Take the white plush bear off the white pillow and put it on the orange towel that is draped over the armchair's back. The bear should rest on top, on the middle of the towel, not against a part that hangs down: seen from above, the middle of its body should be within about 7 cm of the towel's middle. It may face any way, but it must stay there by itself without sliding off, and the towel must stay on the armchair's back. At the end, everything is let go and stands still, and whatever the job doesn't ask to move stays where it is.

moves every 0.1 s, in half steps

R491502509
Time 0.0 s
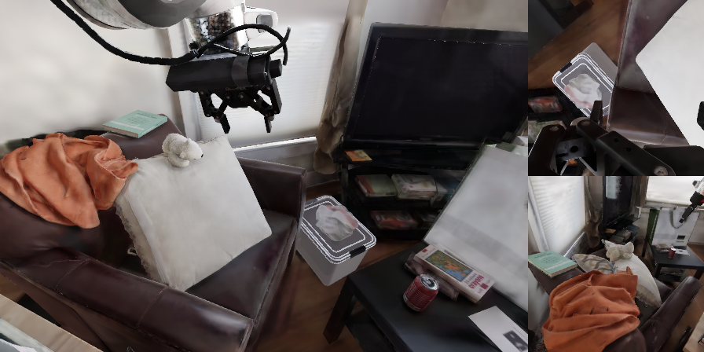C532 R496547365520594526403515521089e412445263

R481504515498496499500
R455508540496490498500
R431512561495486497500
R405518586491478495500
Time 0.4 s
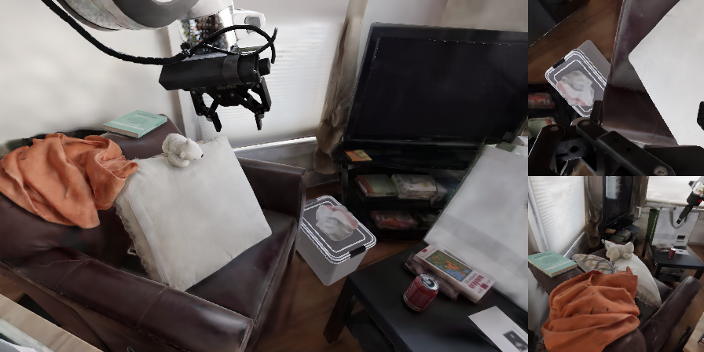C532 R489547371519595526402516515089e412445264

R387524602490470493500
R383528611487464491500
R385528616486460488500
R391530622486456488500
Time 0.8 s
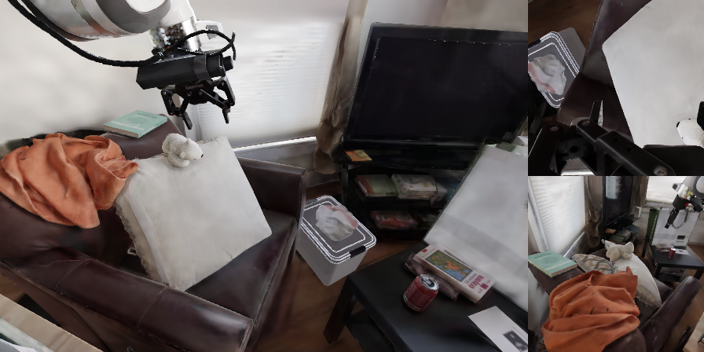C532 R468552386518595524402520494089e412444271

R394532625484454487500
R397536627483452489500
R397538627481452488500
R401544629481452488500
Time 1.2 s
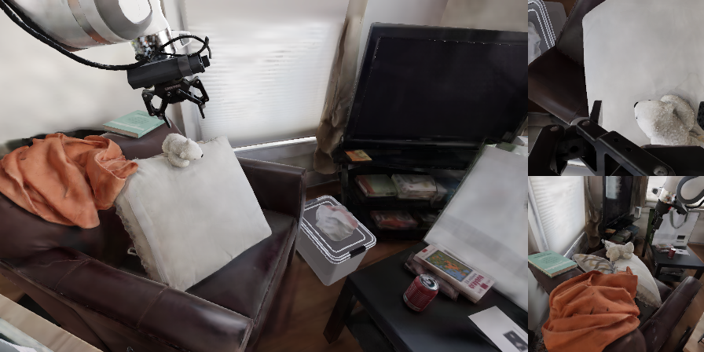C532 R449557403517596522408523470089e412446285

R401548629481454488500
R404554631483460489500
R406560632485464490500
R420560626488474492500
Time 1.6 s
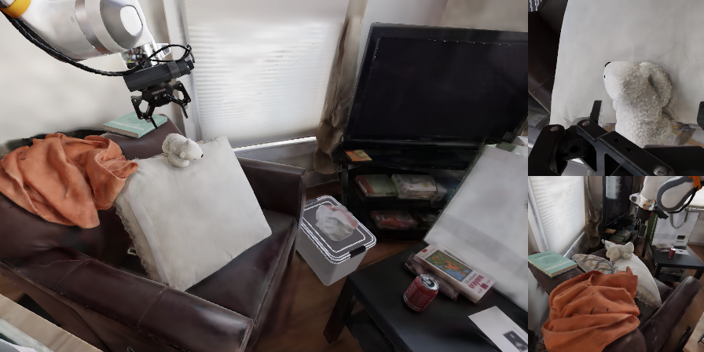C532 R432565420517597519417524450089e412450301

R432560616492484494500
R458548591493492496500
R474536570495498497500
R493518546
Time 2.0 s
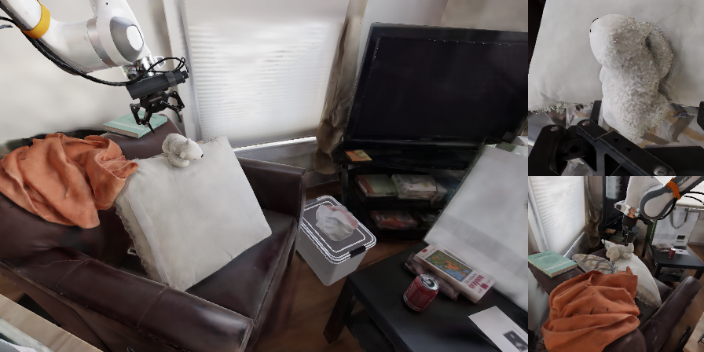C532 R424573432516597518420524444089e411456314

R502502528
R503494515
R503490511
R503492508
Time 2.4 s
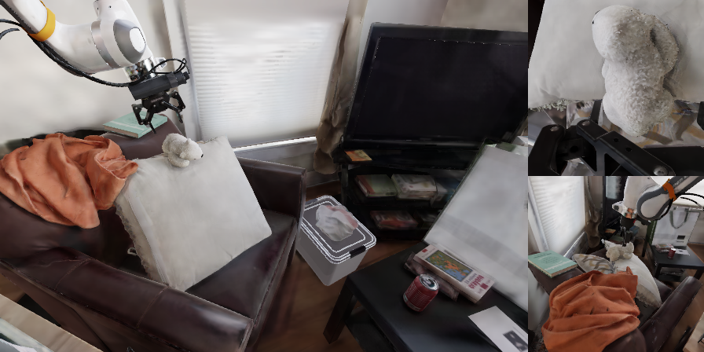C532 R424574434517597517420524444089e411458316

R502494505
R502496505
R500498504
hold
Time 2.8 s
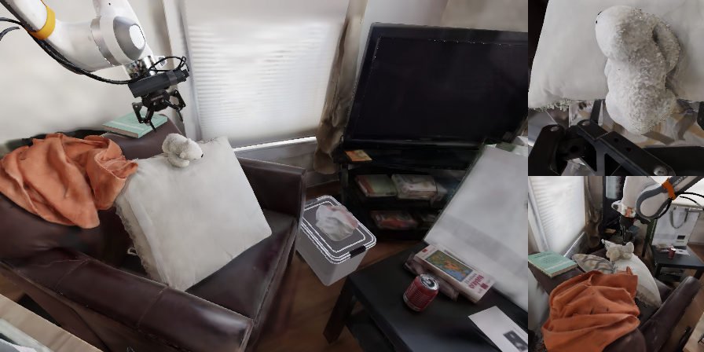C532 R424573434518597517420524445089e411458316

hold
hold
hold
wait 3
R504512502501500498500
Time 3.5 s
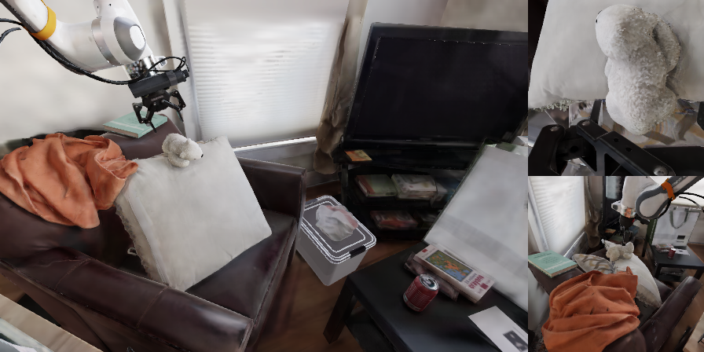C532 R424573434518597517420524445089e411458317

R505526503
R512564511502498492500
R520596519504496488500
R523616525505496489500
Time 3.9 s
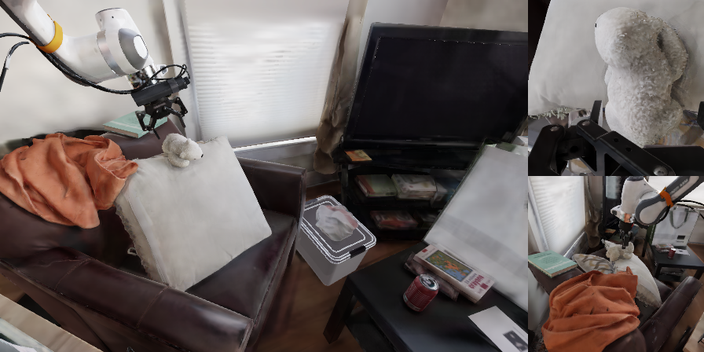C532 R426581435522596516422527444089e411461321

R524624528505498494500
R519596528
R516564526
R512534524
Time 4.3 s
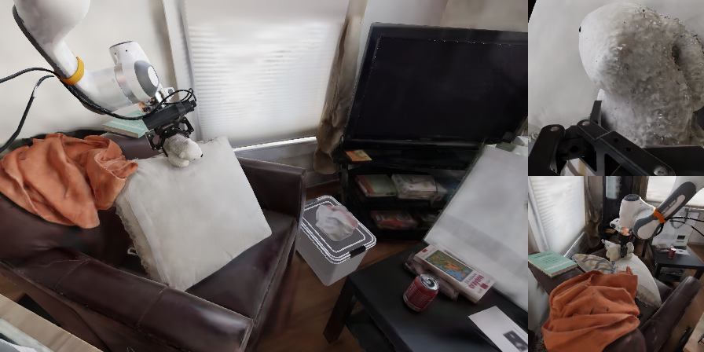C532 R429596437523596516422528444089e412468329

R508516520
R503506515
R503502513
R502500510
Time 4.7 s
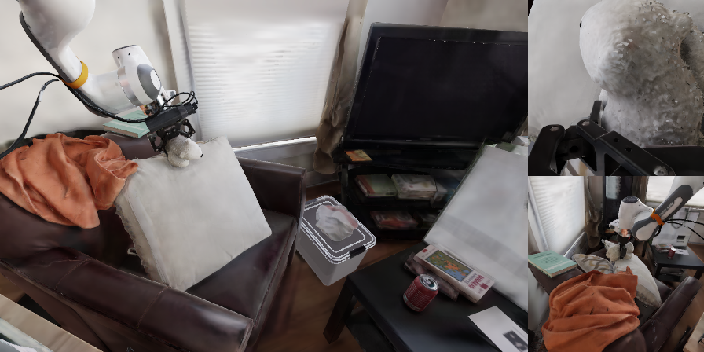C532 R429598438523596516422528444089e412469330

R503500508
R503500508
R503500508
R502500505504500500460
